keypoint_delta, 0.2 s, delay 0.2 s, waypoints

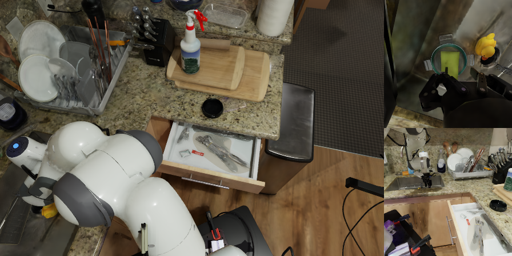R -521 980 316, -2 100 2, -95 -1 -30, 72. Camera 1073, -1 87 50, 100 1 0

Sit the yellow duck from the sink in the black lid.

R419479429490499489519501500
